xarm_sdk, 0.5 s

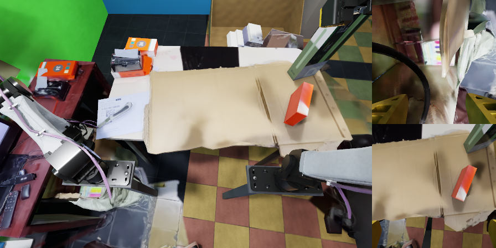R 275 -324 500, 48 0 -87, 1 -100 1, 93. L 166 556 -129, -2 30 -95, -6 -95 -30, 50. Camera -83 -3 744, 42 4 -91, 4 -100 -2
right.set_servo_cartesian([274.9, -323.8, 500.2, 179.5, -29.0, 0.6])
right.set_gripper_position(850)
left.set_servo_cartesian([165.6, 556.4, -129.4, -162.7, 2.2, -3.1])
left.set_gripper_position(456)

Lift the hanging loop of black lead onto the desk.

left.set_servo_cartesian([173.3, 565.7, -133.2, -161.2, 0.9, -3.1])
left.set_gripper_position(446)
